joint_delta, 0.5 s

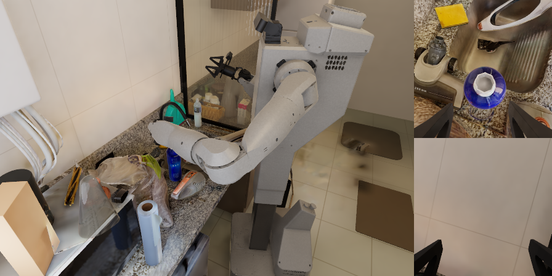R joints 28 6 -21 152 3 -12 14, 375 -320 769, 94 -8 33, -16 -96 22, 89. L joints 72 57 -90 -103 40 23 47, 539 95 505, -1 -64 -77, -100 4 -1, 56. Camera 261 1120 1244, 7 -82 -56, -100 -9 0

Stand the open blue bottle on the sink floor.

R500500500500500500500501 L481471491509498502474493
